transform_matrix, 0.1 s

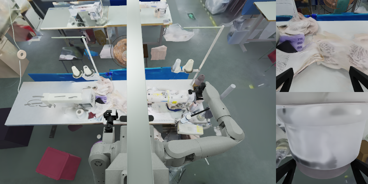R 564 -585 220, 13 1 -99, 99 -2 13, 90. L 456 255 135, 94 2 -34, 1 -100 -2, 89. Camera -117 -10 1471, 51 0 -86, -2 -100 -1
right matrix: 0.017 0.992 0.127 0.564 1.000 -0.018 0.006 -0.585 0.009 0.127 -0.992 0.220; gripper: 0.090
left matrix: 0.339 0.010 0.941 0.456 -0.013 -1.000 0.015 0.255 0.941 -0.018 -0.339 0.135; gripper: 0.089

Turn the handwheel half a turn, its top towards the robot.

right matrix: 0.008 0.990 0.141 0.567 1.000 -0.008 0.004 -0.582 0.005 0.141 -0.990 0.212; gripper: 0.085
left matrix: 0.339 0.010 0.941 0.456 -0.012 -1.000 0.015 0.255 0.941 -0.017 -0.339 0.134
